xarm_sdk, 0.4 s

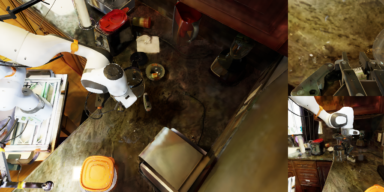R 539 -61 514, 1 6 -100, 6 100 6, 26. Camera 635 -477 1446, 1 45 -90, 100 -2 0
arm.set_servo_cartesian([538.9, -61.5, 514.5, 176.5, 0.3, 176.3])
arm.set_gripper_position(245)

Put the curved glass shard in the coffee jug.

arm.set_servo_cartesian([594.7, -138.5, 437.2, 179.6, 0.0, 175.0])
arm.set_gripper_position(250)
